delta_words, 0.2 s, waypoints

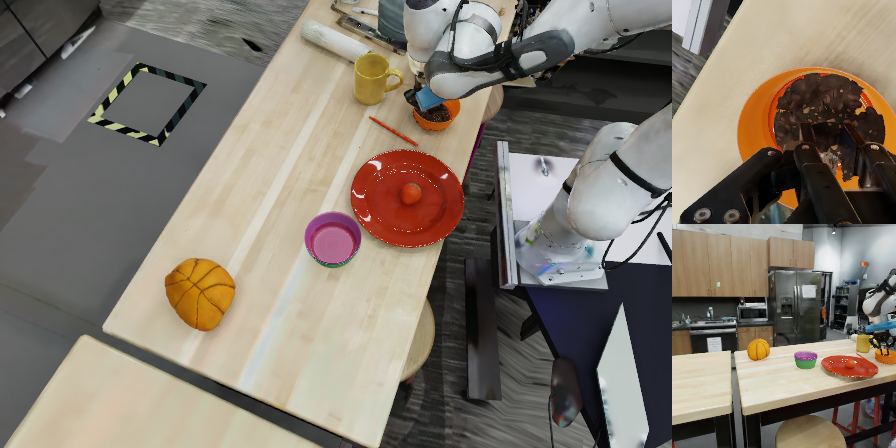R 239 853 758, 25 96 8, -93 26 -27, 26. Camera 904, 0 89 45, 100 1 0

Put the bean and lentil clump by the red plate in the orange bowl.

R right 1 down 6 away 5 tipaway 0 close 10
